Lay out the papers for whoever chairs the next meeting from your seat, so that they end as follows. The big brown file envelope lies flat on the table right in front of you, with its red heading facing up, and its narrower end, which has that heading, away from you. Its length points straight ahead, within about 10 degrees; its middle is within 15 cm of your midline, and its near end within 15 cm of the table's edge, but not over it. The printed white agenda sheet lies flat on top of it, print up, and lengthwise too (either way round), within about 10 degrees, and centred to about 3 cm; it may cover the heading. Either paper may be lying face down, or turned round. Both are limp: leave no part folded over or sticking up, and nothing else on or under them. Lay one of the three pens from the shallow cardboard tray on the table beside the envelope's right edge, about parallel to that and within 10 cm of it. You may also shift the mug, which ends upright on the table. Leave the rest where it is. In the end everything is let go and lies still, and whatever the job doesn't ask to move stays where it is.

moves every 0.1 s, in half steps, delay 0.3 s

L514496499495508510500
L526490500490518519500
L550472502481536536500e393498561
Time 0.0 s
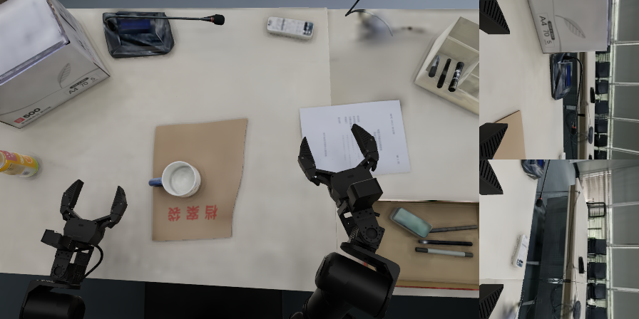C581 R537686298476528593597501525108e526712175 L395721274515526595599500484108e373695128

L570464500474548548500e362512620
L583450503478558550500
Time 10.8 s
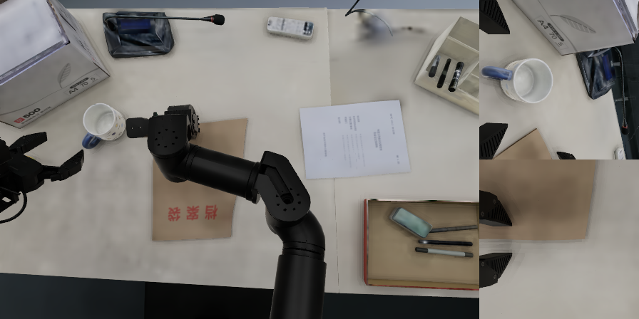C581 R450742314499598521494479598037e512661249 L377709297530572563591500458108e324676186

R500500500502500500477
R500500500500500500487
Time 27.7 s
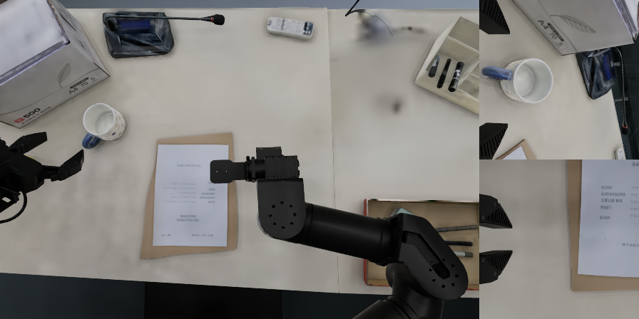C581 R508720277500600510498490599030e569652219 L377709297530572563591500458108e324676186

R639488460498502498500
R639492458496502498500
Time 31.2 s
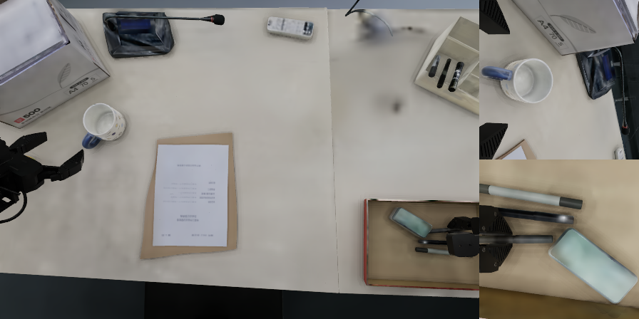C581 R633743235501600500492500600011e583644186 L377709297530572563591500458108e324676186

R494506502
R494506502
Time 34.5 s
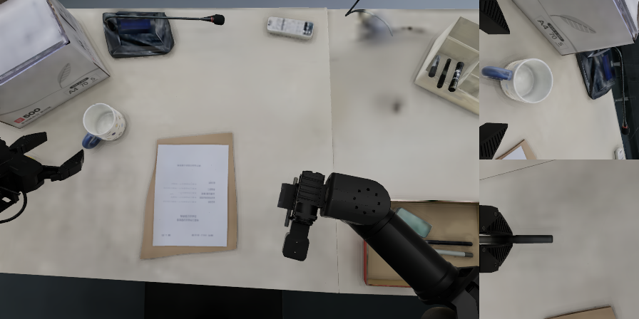C581 R518728256501600500402501519011e578653201 L377709297530572563591500458108e324676186

R445560509498488500490
R476542504
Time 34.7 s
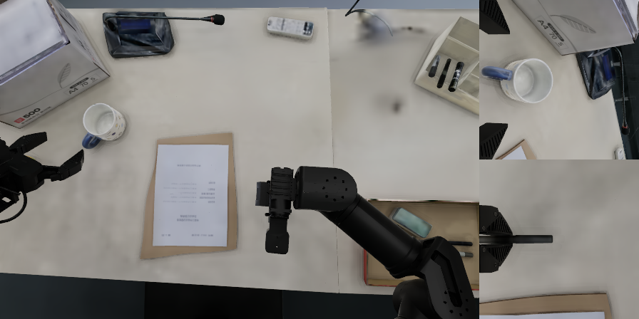C581 R505733259501600501400501505011e572662210 L377709297530572563591500458108e324676186

R492526497e497494508
R500510500e504486504
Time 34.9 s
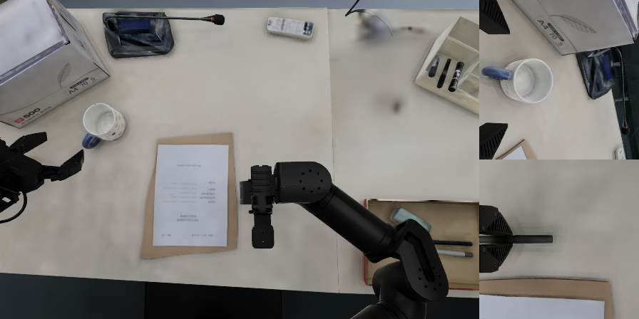C581 R497739260500600501400500498011e566668216 L377709297530572563591500458108e324676186

R506500503
R502498504
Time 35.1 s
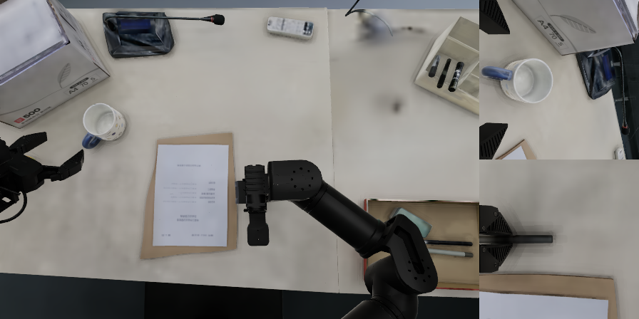C581 R495743260500600500400500497011e564670217 L377709297530572563591500458108e324676186

hold
hold
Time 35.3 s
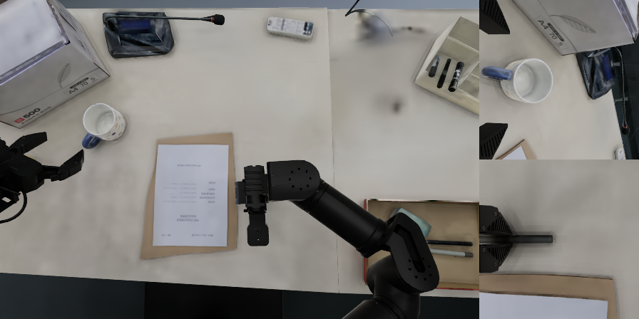C581 R495744260500600500400500497011e564669218 L377709297530572563591500458108e324676186

R502498502502500500514
R502500500500500500512
R500500500500500500509
hold
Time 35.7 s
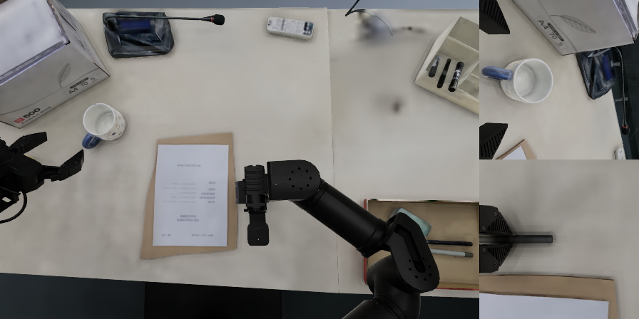C581 R495744260500600500400500497011e564669218 L377709297530572563591500458108e324676186

hold
hold
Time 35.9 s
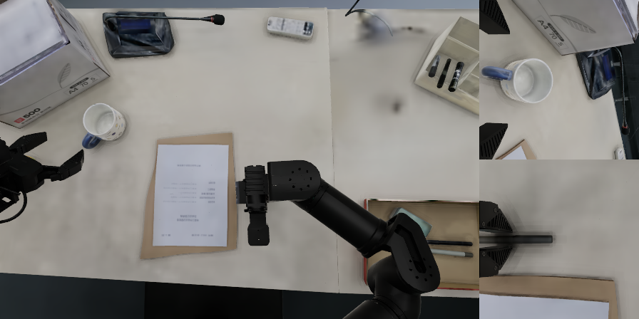C581 R495744260500600500400500497020e564669218 L377709297530572563591500458108e324676186

hold
R500498500500500500513
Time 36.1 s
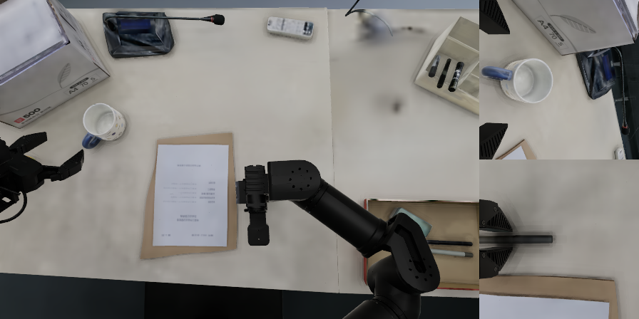C581 R495744260500600500400500497021e564669218 L377709297530572563591500458108e324676186

R500498500500500500513
R500480500500500500510
R500464500
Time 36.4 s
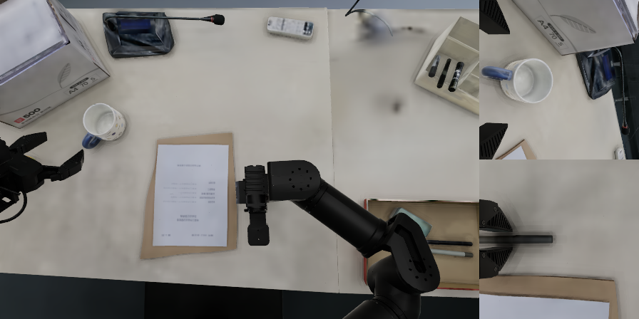C581 R495744260500600500400500497023e564669218 L377709297530572563591500458108e324676186

R512434503e520454502
R526412502e528438498
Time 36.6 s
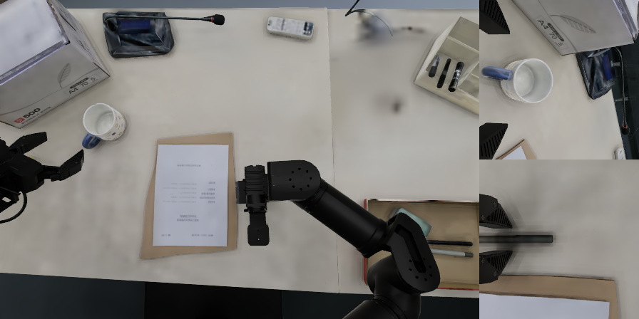C581 R495743260500600500400500497032e564669218 L377709297530572563591500458108e324676186

R563412507
R587424505
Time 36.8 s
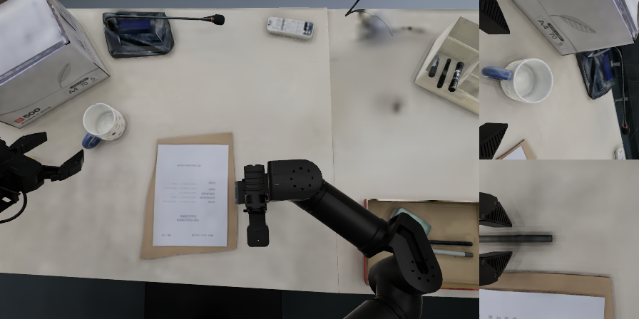C581 R495739259500600499400500497034e565666218 L377709297530572563591500458108e324676186

R597432506
R593436506
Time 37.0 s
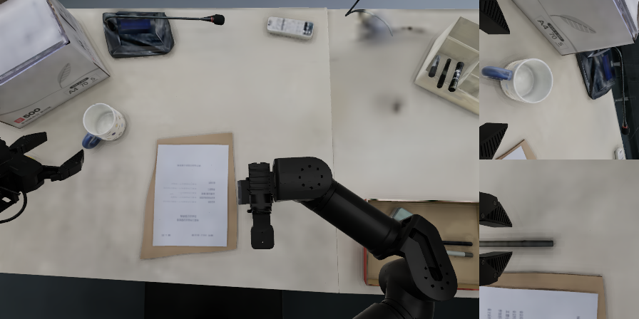C581 R499730259500600499400500496034e569660217 L377709297530572563591500458108e324676186

R569454506
R545468506
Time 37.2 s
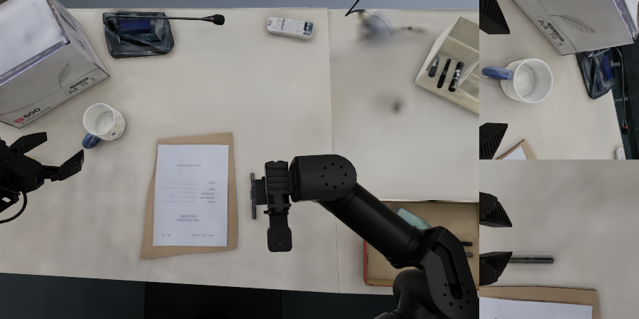C581 R508722259500600499400500496034e573655213 L377709297530572563591500458108e324676186

R520486502e507480491
R508494503e504484496
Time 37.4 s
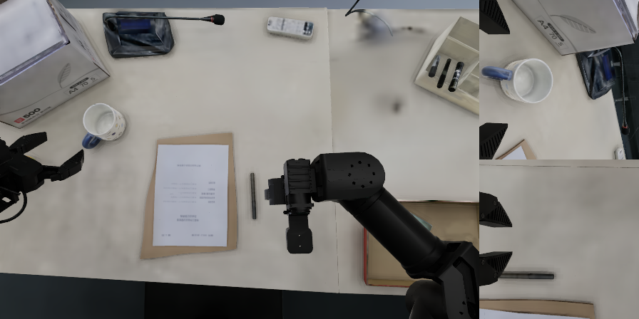C581 R516717259500600500400500496034e576651209 L377709297530572563591500458108e324676186

R504498502
hold
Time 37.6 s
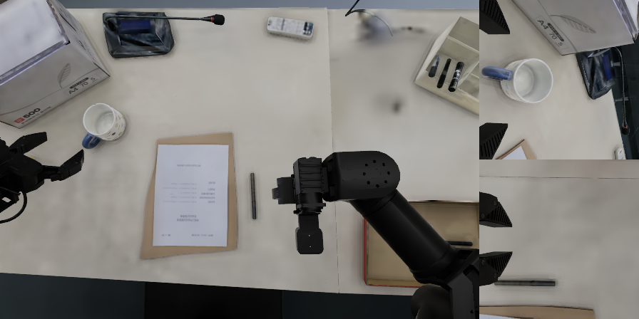C581 R519714259500600500400500496034e577649208 L377709297530572563591500458108e324676186

hold
hold
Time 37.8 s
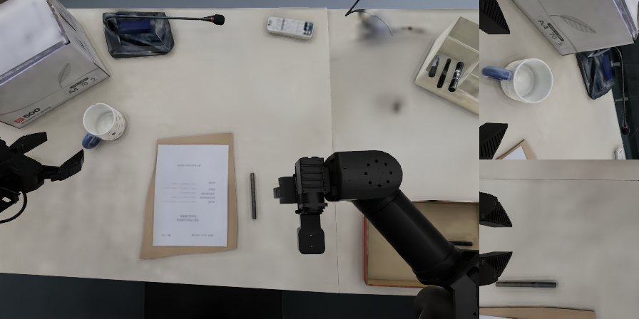C581 R520714260500600500400500497034e577648207 L377709297530572563591500458108e324676186

hold
hold
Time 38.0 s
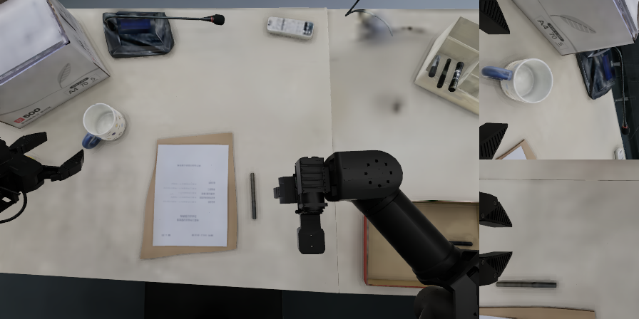C581 R520714260501600500400501497034e577648207 L377709297530572563591500458108e324676186

hold
hold
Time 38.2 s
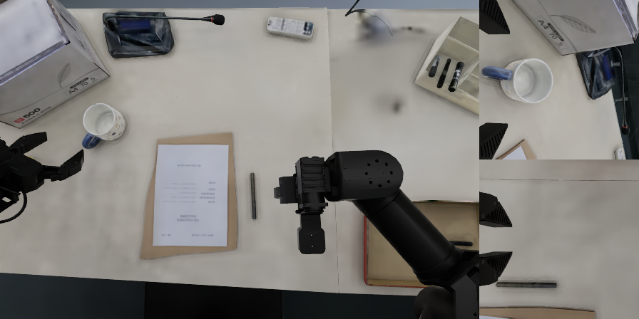C581 R520714260500600500400500497034e577648207 L377709297530572563591500458108e324676186

hold
hold
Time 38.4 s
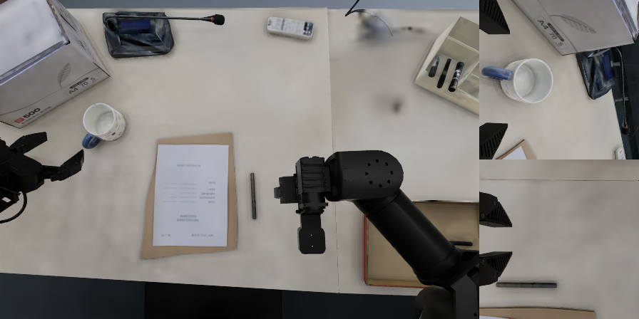C581 R520714260500600500400500497034e577648207 L377709297530572563591500458108e324676186

hold
hold
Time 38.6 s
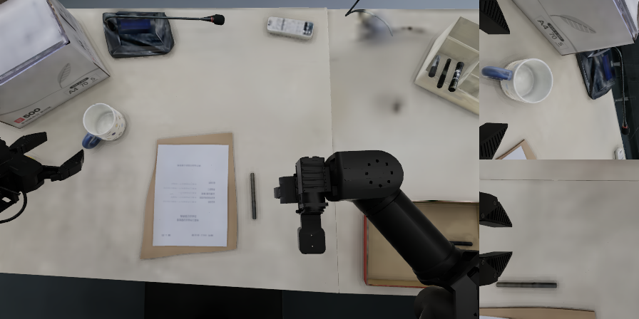C581 R520714260500600500400500497034e577648207 L377709297530572563591500458108e324676186

hold
hold
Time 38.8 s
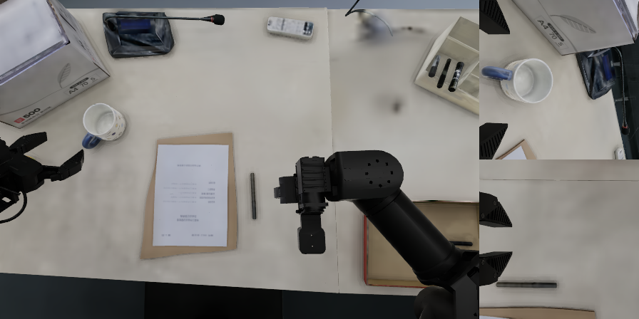C581 R520714260500600500400500497034e577648207 L377709297530572563591500458108e324676186

hold
hold
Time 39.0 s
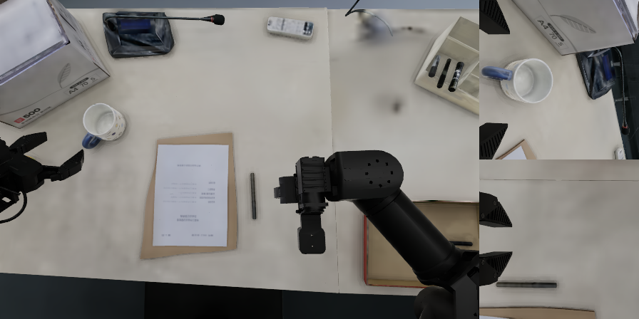C581 R520714260500600500400500497034e577648207 L377709297530572563591500458108e324676186

done
